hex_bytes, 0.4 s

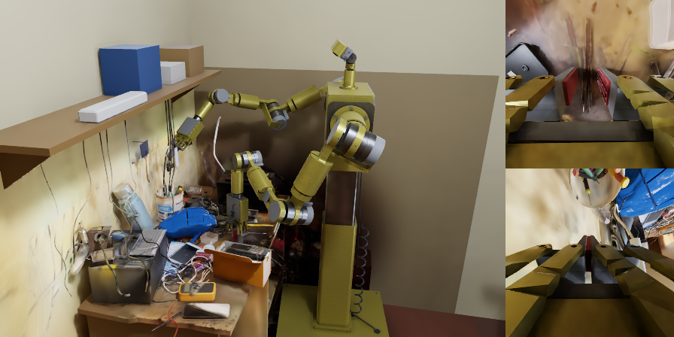R -369 629 1897, -54 65 -54, 72 3 -69, 0. L -62 905 1612, -1 100 0, -64 0 77, 29. Camera 928, 0 34 94, 100 0 0

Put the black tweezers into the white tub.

800800800800800800FFF8027FC82E800800800A39
